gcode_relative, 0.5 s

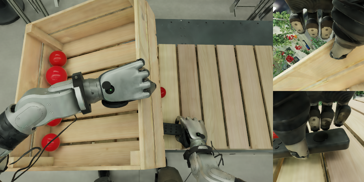R 194 -188 309, 3 24 -97, -97 24 3, 34, tips -8 -81 135, -10 -131 139, 3 -89 86, 15 -87 85, 32 -94 83. L 287 -74 553, 36 -45 -82, -13 -89 44, 7, tips 2 89 130, 0 111 132, 9 87 86, 22 90 85, 38 96 78. Camera 138 -24 986, 29 -7 -95, -15 -99 3

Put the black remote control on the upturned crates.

T1 G91 G1 X-13.1 Y-54.1 Z3.2 A0.1 B-0.1 C0.0 S0.0
T2 G91 G1 X0.0 Y0.0 Z0.0 A0.0 B0.0 C0.0 S0.0
